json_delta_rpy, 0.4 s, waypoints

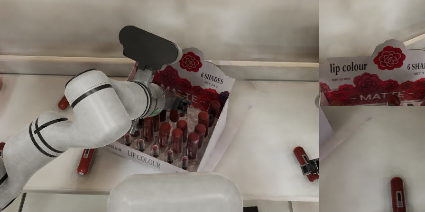R 343 -267 23, 39 11 -92, 28 -96 1, 41. L 457 2 81, 64 -32 -70, -47 -88 -4, 21. Camera -105 16 722, 64 2 -77, 4 -100 0

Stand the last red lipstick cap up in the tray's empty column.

{"right": {"position": {"x": 4.0, "y": 2.2, "z": -10.0}, "rotation": {"roll": 0.1, "pitch": 0.0, "yaw": 0.0}, "grip": 0.67}, "left": {"position": {"x": 0.2, "y": 0.7, "z": -9.1}, "rotation": {"roll": -0.1, "pitch": 0.3, "yaw": 0.1}, "grip": 0.24}}
